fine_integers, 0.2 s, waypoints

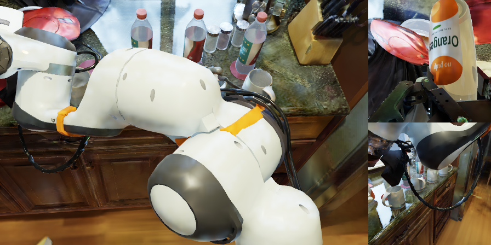R 557 606 427, 64 34 -69, -64 73 -23, 55. Camera -27 197 1091, 54 -4 -84, 7 -99 9
55666,60638,42674,-9296,21403,832,5475

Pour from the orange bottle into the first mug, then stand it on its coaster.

56585,58990,45261,-10610,21029,-2011,1388
